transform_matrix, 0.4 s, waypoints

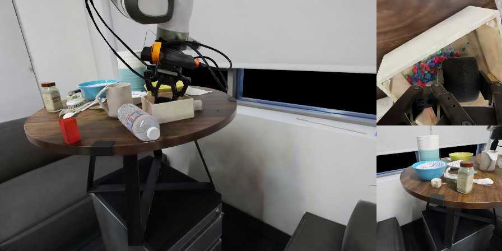R 556 -157 45, 0 26 -97, -54 82 22, 48. Camera 75 -612 221, 74 56 -37, 59 -81 -4
matrix: -0.844 -0.536 0.004 0.556 -0.517 0.816 0.258 -0.157 -0.141 0.215 -0.966 0.045; gripper: 0.048

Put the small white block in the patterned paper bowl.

matrix: -0.843 -0.538 0.011 0.554 -0.518 0.817 0.253 -0.156 -0.145 0.208 -0.967 0.046; gripper: 0.058
